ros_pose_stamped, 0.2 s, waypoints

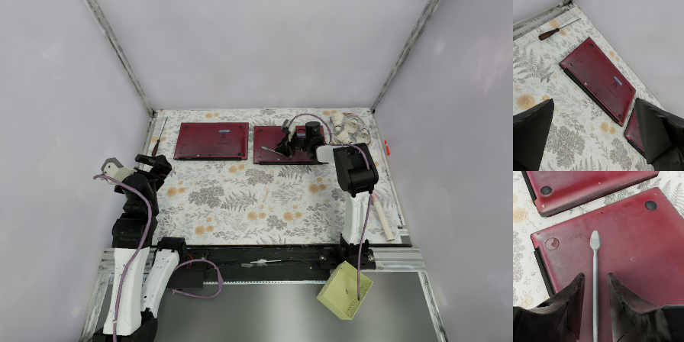R 473 -72 63, 39 85 -35, 91 -42 0, 24. L 220 344 314, 90 38 -22, 43 -66 61, 87. Camera -185 6 982, 50 2 -86, 0 -100 -2
right_pose: {position: {x: 0.4726, y: -0.0720, z: 0.0635}, orientation: {x: -0.690, y: -0.443, z: -0.481, w: 0.310}}
right_gripper: {position: 0.0241}
left_pose: {position: {x: 0.2197, y: 0.3443, z: 0.3139}, orientation: {x: 0.671, y: 0.401, z: 0.617, w: 0.088}}
left_gripper: {position: 0.0870}

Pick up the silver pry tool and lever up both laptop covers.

right_pose: {position: {x: 0.4767, y: -0.0648, z: 0.0518}, orientation: {x: -0.691, y: -0.441, z: -0.483, w: 0.308}}
right_gripper: {position: 0.0236}
left_pose: {position: {x: 0.2197, y: 0.3443, z: 0.3141}, orientation: {x: 0.671, y: 0.401, z: 0.618, w: 0.088}}
